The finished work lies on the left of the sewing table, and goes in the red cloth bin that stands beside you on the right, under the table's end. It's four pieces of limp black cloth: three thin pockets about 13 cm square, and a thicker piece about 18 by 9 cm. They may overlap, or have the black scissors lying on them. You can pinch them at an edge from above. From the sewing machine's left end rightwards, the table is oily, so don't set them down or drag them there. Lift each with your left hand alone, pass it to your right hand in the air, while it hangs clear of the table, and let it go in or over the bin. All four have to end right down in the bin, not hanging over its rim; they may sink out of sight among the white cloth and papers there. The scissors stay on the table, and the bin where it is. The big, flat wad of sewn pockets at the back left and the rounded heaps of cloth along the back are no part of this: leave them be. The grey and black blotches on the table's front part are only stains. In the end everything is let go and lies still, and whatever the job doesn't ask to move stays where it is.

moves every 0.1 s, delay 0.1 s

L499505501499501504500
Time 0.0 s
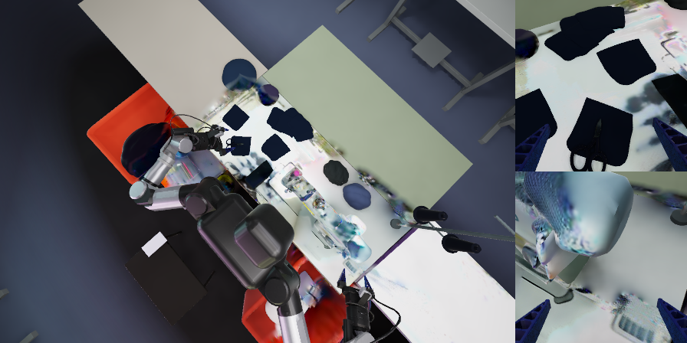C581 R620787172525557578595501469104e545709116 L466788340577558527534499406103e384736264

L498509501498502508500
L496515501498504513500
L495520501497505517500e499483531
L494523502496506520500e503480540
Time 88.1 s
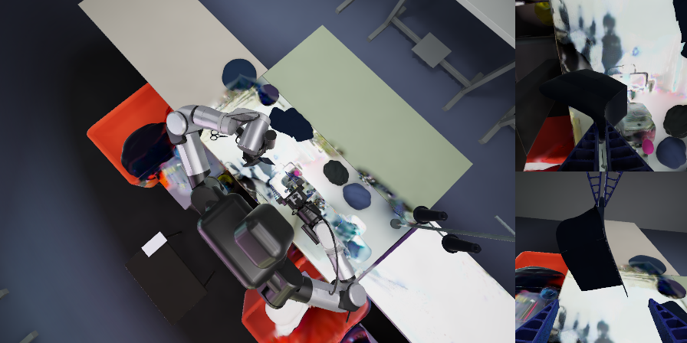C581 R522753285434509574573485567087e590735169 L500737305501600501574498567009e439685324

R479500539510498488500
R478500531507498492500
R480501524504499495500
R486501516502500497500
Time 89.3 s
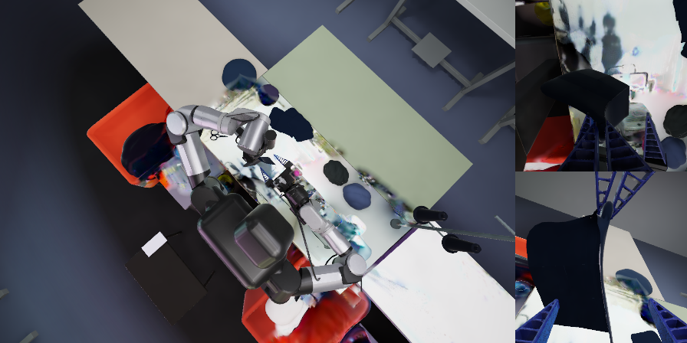C581 R510753303433509574567464565080e591732193 L500737305501600501574498567008e439685324

R500500500500500500460
R500500500500500500460
R500500500500500500460
R500500500500500500474
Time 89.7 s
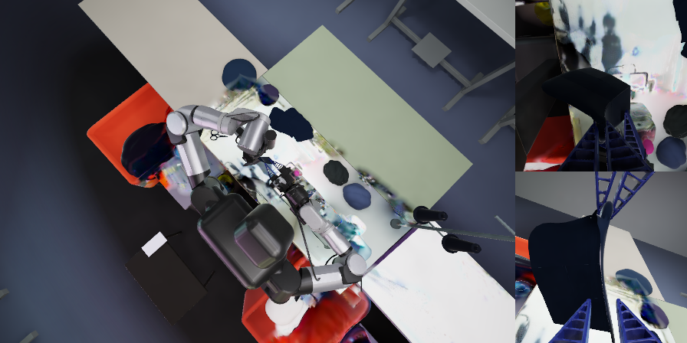C581 R510753303433509574567464565018e591732193 L500737305501600501574498567008e439685324

R500500500500500500492
R500500500500500500492
R500500500500500500492
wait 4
L500500500500500500540
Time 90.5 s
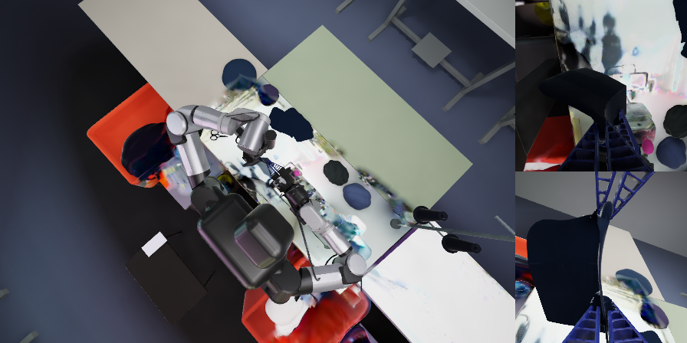C581 R510753303433509574567464565009e591732193 L500737305501600501574498567008e439685324

L500500500500500500540
L500500500500500500532
L500500500500500500512
hold
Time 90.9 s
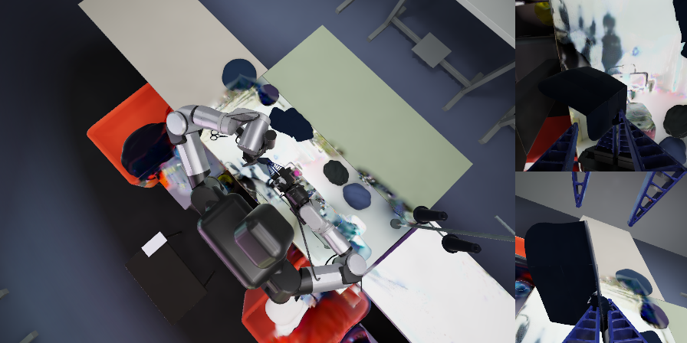C581 R510753303433509574567464565009e591732193 L500737305501600501574498567048e439685324

hold
hold
hold
R503500495 L495504509501504501500
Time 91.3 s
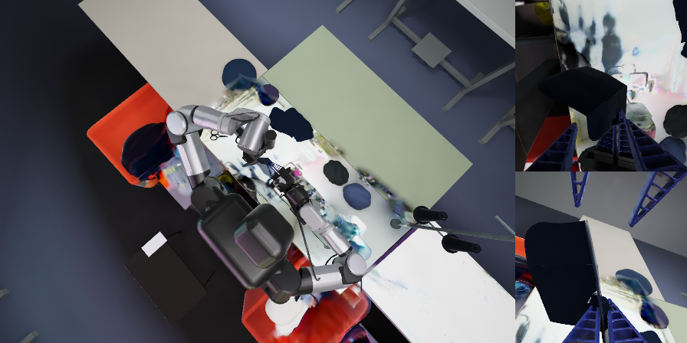C581 R510753303433509574567464565009e591732192 L500737305501600501574498567050e439685324

R506500490498500501492 L490507518503507502500
R510500482497500503492 L484512528505509504500
R512500476497500504492 L481515535506513505500
R517500468496501505492 L482513531505511505500
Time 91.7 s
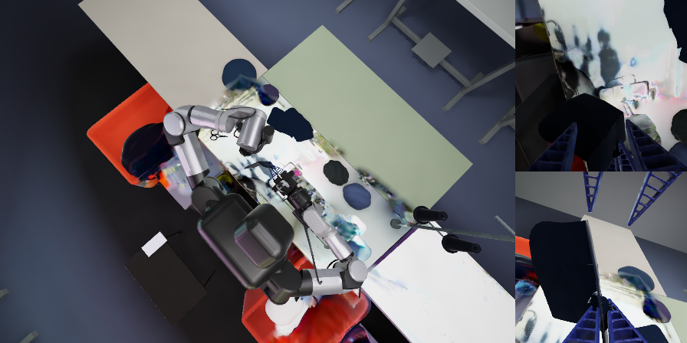C581 R514753298433510574568468566009e591733185 L496740314499600507583497556050e436686324

R520499462495501506492 L485511524504508504500
R524500455493501507492 L490508516502506502500
R527500451493501508492 L493505511501503501500
R528500450493503507492 L497503506
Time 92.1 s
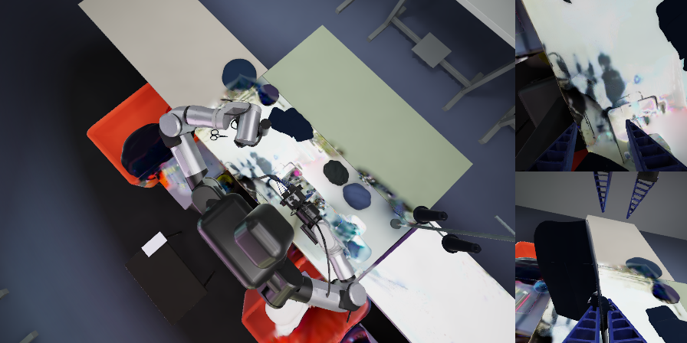C581 R523754281433510574571480567009e588734164 L491744323496599512589498546050e431688323

R529501450493504506492 L499502502
R528502450493505505492
R529504450493506504492 Le499495497
R528505450493507503492 Le499494497
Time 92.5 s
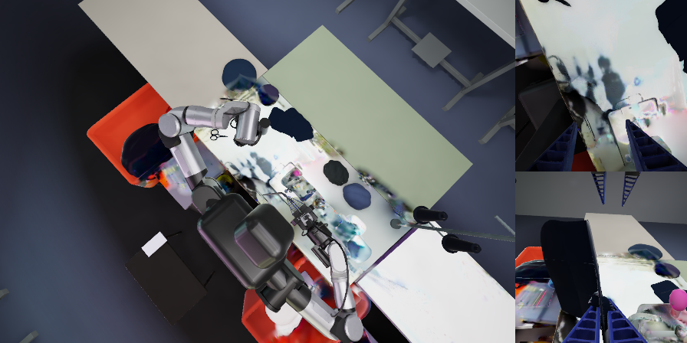C581 R535754259437512577576493564009e579725141 L490744324495599513589498545050e430688323

R530506450492509502492
R530507449491511500492
R533508444491513499492e438487457
R537510437490516498492e425493456
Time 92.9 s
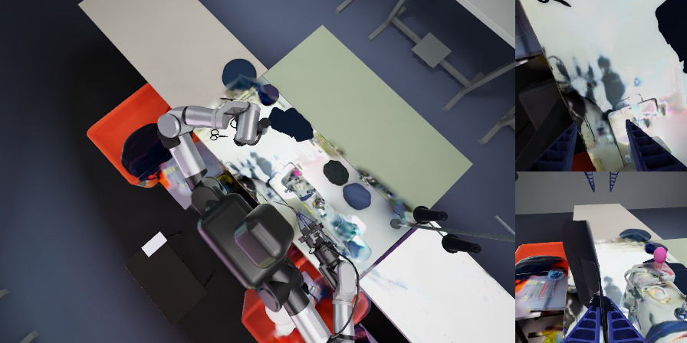C581 R546755242445517582583500556009e565711127 L490744324495599513589498545050e430687323

R540512436489518496492e425490466
R533513444490517496492
R526513448491516497492
R521516447490516499492
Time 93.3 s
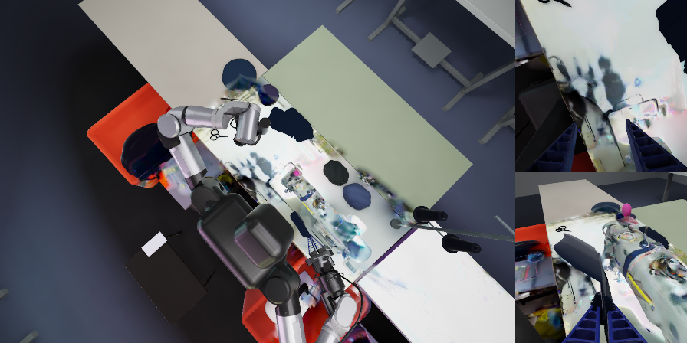C581 R560760217467531589594503534009e538708114 L490744324495599513589498545050e430687323

R519518446489516500492
R515520446489516500492
R512522445488516500492
R508524445488516502492
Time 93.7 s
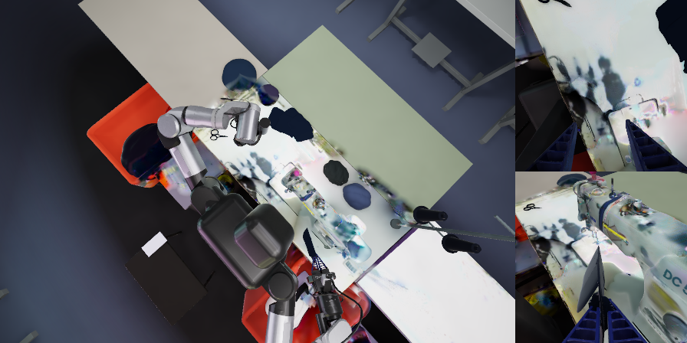C581 R567768195488545588599506511009e520703114 L490744324495599513589498545050e430687323

R506525446488516502492
R502527446488515503492
R500528446487515504492
R500528446487516504492
